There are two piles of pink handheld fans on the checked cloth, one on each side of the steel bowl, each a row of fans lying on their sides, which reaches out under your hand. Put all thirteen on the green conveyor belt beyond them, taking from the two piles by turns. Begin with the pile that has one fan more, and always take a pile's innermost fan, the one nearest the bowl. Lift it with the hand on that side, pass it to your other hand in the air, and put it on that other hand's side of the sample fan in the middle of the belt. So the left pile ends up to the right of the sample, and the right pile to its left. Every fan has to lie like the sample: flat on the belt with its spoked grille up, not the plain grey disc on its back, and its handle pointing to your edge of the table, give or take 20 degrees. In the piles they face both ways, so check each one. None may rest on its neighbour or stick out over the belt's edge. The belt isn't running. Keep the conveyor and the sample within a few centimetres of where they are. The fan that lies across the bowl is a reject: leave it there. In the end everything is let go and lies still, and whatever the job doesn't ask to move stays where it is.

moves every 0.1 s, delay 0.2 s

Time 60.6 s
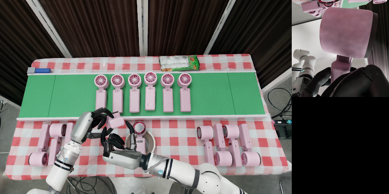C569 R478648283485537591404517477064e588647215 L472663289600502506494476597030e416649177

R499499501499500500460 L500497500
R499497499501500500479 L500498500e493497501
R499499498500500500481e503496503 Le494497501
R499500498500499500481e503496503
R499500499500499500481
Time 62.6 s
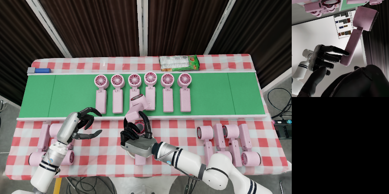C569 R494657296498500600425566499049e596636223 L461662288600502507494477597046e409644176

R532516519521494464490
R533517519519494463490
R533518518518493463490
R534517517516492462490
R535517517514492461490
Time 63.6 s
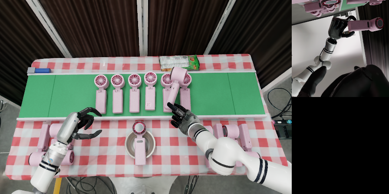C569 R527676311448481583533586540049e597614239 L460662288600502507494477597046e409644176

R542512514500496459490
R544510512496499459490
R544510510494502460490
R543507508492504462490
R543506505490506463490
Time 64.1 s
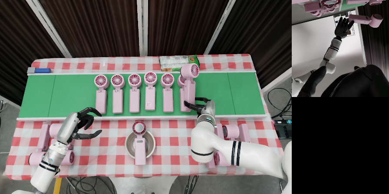C569 R548683318443526578579543543049e582605252 L460662288600502507494477597046e409644176

R534504503492507471490
R526505501493507478490
R515514501496505488490
R507520501499503495490
R501528500
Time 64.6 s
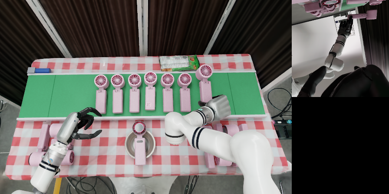C569 R566688319475561575595501530049e559610257 L460662288600502507494477597046e409644176

R500530502
R500528501
R501525500
R502516501
R502510501
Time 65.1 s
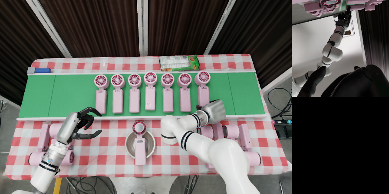C569 R566701319476562575595501530049e553620254 L460662288600502507494477597046e409644176

R502502502501500499514
R501498501501500499514
R501497501500500500511
R500498501
hold
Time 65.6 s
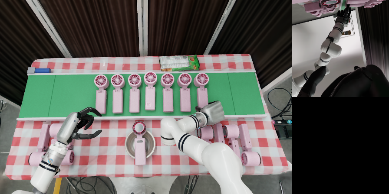C569 R567704319476562575595500530051e550623252 L460662288600502507494477597046e409644176

hold
hold
R500492500
R501483500
R503471493498500497500
R502466485495500496500
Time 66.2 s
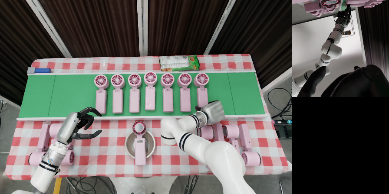C569 R566701319476562575595501531051e552620254 L460662288600502507494477597046e409644176

R503477467486499492490
R504490452479499488490
R503504439475499487500
R503509435473499487500
R503514437473499489500
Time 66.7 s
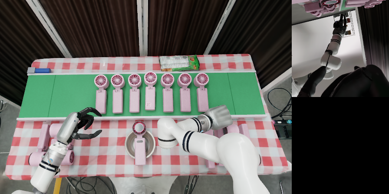C569 R568692304484580557594495533048e555612256 L460662288600502507494477597046e409644176

R502515443476500491500
R502512461483500494500
R501509475490500496500
R501503491496500498500
R500501496
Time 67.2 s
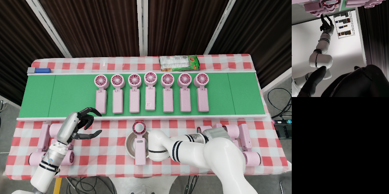C569 R569699277498598521593494537047e549617255 L460662288600502507494477597046e409644176

hold
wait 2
R500508501
R500516501
R499525500
R500529500
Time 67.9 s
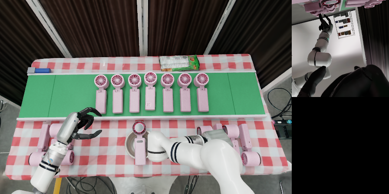C569 R569701275499598519593494537047e548619254 L460662288600502507494477597046e409644176

R500524499 L503500499502502504524
R500516500 L505501497503503508524
R501506500500500499464 L511501494508507518513
R501500500500500500464 L515503492512510526500
R500499500500500500483 L518502490516513530500
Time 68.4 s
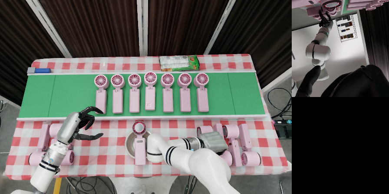C569 R569711275499598519593494537039e543626250 L462663288599510504499473596067e408644177

R501499500501500500483 L518503489518513532500
R501490500500500500483 L518502489520514531500
R502481500e504482510 L518502489521514531500
R502467502501501499490e508472514 L517501490523514530500
R500460500501501500490 L517500491524514529500
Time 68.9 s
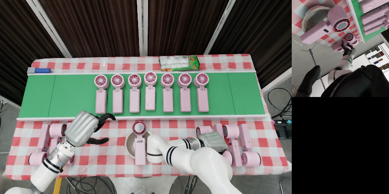C569 R569708275498598519593495537031e545622251 L471664283576565497543454578067e403641180

R496461503506506504490 L516499491525514527500
R491466504509511509490 L516498491526515526500e505505502
R481478508513513518490 L517497491527514524500e508507500
R475488511517515525490 L517495492529514523500
R469494512515513531490e543470501 L518495491529515521500
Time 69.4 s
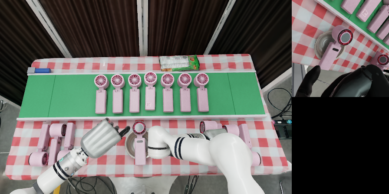C569 R565692277491595529596501527031e553609257 L478663279541590517578456544067e402641182

R467494514514510534490e550473496 L517495491529515520500
R464493514512507537490 L518494491530515519500
R463492513509505538490 L518493490531515518500
R463488514507504538490 L519493489531515515500
R462486513506504539490 L519493488531516514500e498501508
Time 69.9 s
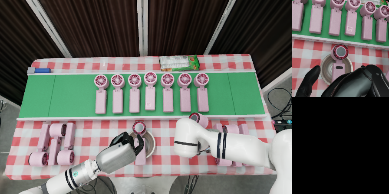C569 R549688283451568555585551514031e576598254 L486660275517579559598478502067e406644182

R462483510503503540490 L519493487531516513500e495499512
R463481508500502540490 L519493486531517512500
R465476507498502540490 L519493485532517510500
R467474506496502539490 L519492485533517509500
R469471504493501539490 L517493484530517507500e495500521
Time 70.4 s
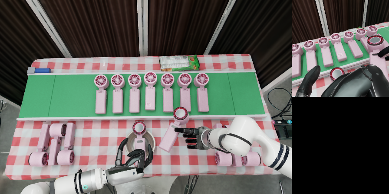C569 R529681287421520558534593515031e600603239 L495656270523537590595512471067e407646186

R472470503491500539490e497547482 L516494485527516505500e492497524
R477470502490499536490e488544490 L511497489518511503500
R480471499490498533490 L507498492511508502500
R487478499492499523490 L503499496505504501500
R492485499494499514490
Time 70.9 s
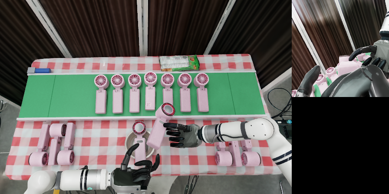C569 R516667287420474555471596503031e603621229 L503653263543498590584538461067e406646195

R497492500497499506490 Le492494504
R498496501499500503490 Le492494504
hold
R499498501
R499498501
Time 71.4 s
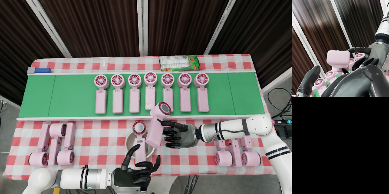C569 R513662287425465556455589496031e599627230 L503653263545496589583539460067e404645197

hold
hold
hold
hold
hold
hold
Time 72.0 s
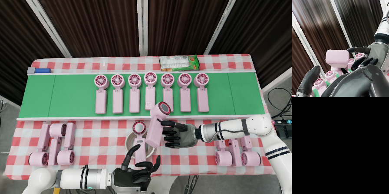C569 R513662287425464556455589496031e598627230 L503653263545496589583539460067e404645198

L503500507
L505499513
L509497520
L512497523
L510497518e501497524
L507497512e498495518
R500499500 L503498505500500500460
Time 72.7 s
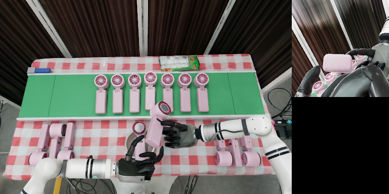C569 R513662287425464556455589496031e598627230 L507653271545496589583539460067e405645206

R500497500 L501497502500500500460
R501498500 L501498499500500500479
L501499499500500500486
L501500499500500500486
L500500499500501500486
